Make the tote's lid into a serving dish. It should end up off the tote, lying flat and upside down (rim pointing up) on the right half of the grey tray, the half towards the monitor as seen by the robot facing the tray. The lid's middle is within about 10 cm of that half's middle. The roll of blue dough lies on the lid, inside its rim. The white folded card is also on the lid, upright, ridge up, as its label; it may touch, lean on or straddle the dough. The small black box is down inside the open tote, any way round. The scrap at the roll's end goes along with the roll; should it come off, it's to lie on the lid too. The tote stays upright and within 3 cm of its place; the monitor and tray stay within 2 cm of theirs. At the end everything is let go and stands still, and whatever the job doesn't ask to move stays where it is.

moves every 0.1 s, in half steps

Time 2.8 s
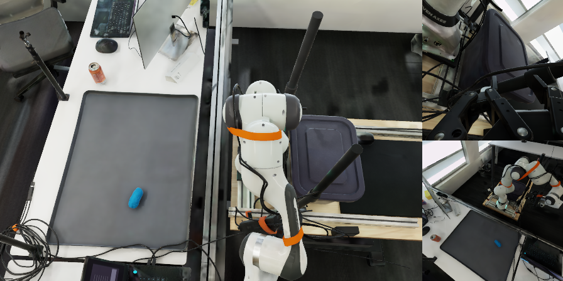C563 R573784329546538581566425497052e537695372

R625524418492450447500
R622528420492448447500
R621530422494446448500
R624534426494446448494
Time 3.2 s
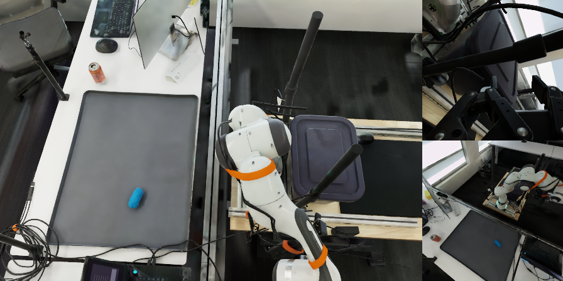C563 R592787320532532589544411516052e530707352

R625536427495446449494
R616532433501450452494
R604526439503454457500
R577520446504464464500
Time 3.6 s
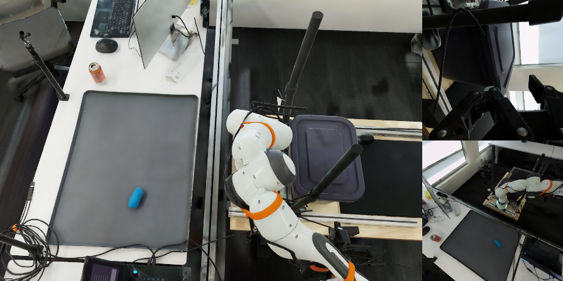C563 R614793313513528595514405526044e537727332

R555516453504472473500
R527506462504484482500
R507498470501490489500
R494494475499494493500
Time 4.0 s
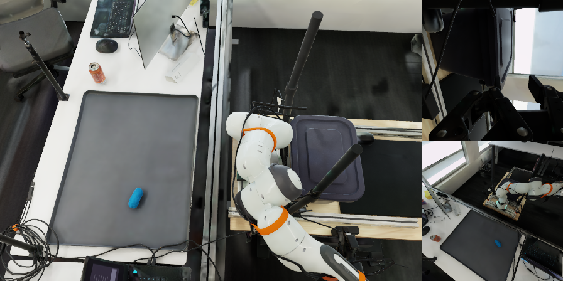C563 R620796310508525597503403525044e544738325

R491492482
R491492487
R494494490
R496496494
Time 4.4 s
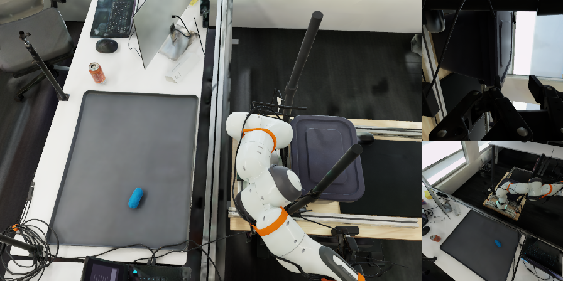C563 R619795308507525596502403525044e544739325

hold
hold
hold
hold
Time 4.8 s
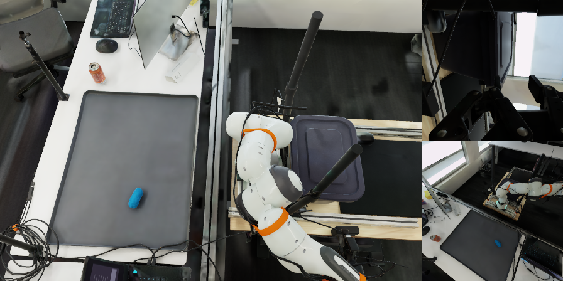C563 R619795308506526596501403526044e545740324

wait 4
R500508513504500502500
R502516528508500502500
R506532554515500501500
R509544575522502500500
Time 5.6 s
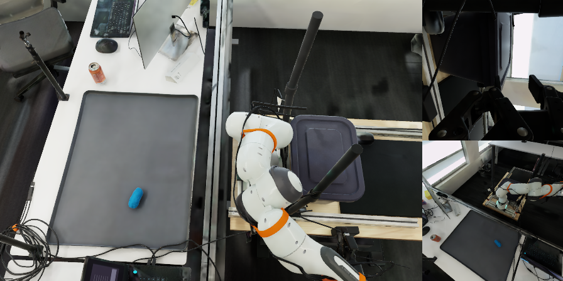C563 R619797311504523597501403523044e544741324

R510542571521504499500
R514542578523506498500
R517540581523508498500
R518542588525508499500
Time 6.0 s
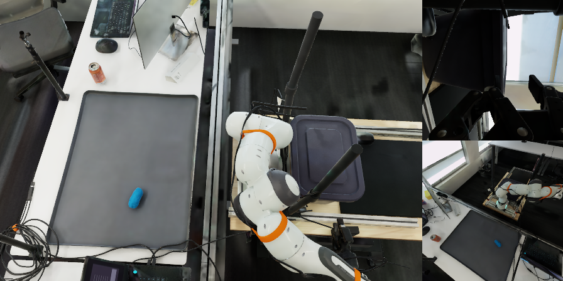C563 R620804321503512599501401512044e543743323

R515530571521508499500
R515528576519508498500
R517526581519510498500
R515518567516510499500
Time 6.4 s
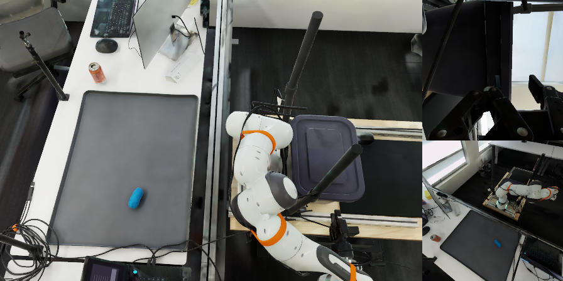C563 R621810331502503600500400503044e541745322

R512510563511510501500
R511502556506510501500
R510496558504508502500
R508492562502508501500
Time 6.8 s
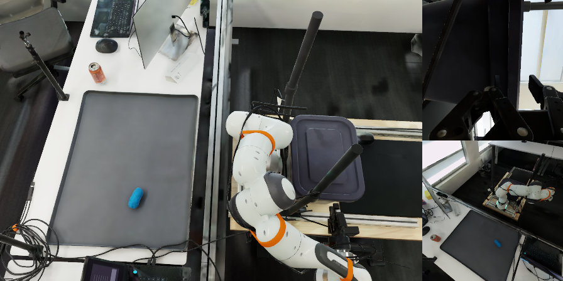C563 R622812338503499600499400499044e540745323

R508480553499508502500
R505470540497508501500
R502448523496508503500
R501430512496508503500
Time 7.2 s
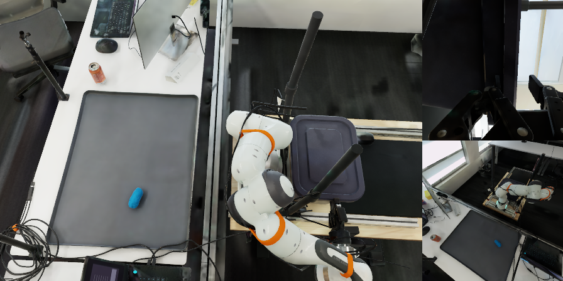C563 R623810342503498600498400498044e539743323

R501426512496508503500
R499426517497506505500
R499444539499506506492
R500460560501504507492
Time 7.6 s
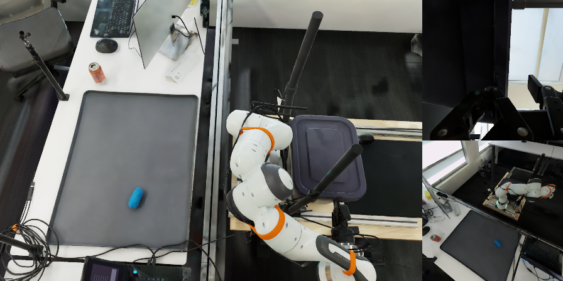C563 R623801342504501600497400501039e537737326

R499474557503504508460
R501484549503506508464
R503488537501506507467
R504488529502506505476
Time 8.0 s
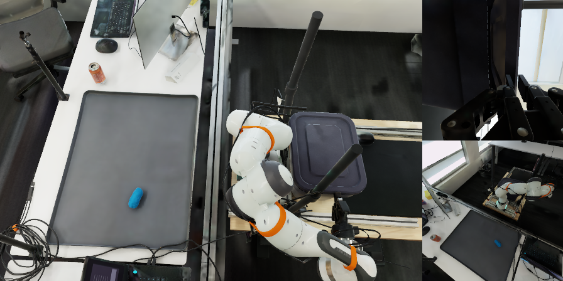C563 R623800346503500600498400500015e537735327

R504488524502506505485
R505486522500508504495
R502490519500506504500
R499492515
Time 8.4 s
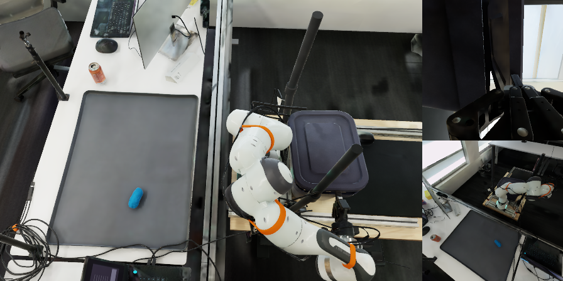C563 R624799348506499600499400499000e536733329

R498496510
R499500506
hold
R504502497
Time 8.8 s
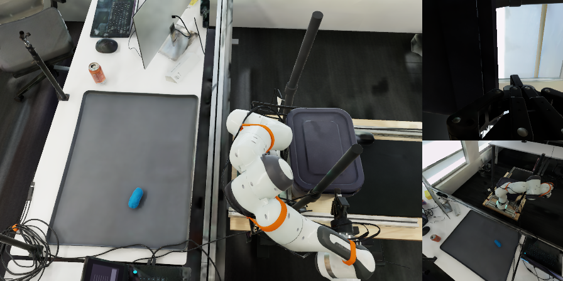C563 R623798350506500600500400500000e536730330

R503502493
R503484495505500498500
R502468496512500499500
R502442501523500498500
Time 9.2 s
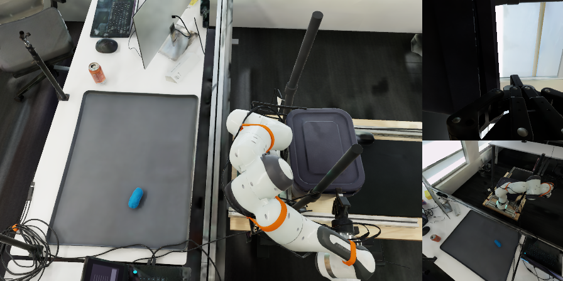C563 R624796350507497600500400497000e536730330

R496424503536498499500
R493416506544498496500
R492416507550496497500
R491420509553496496500
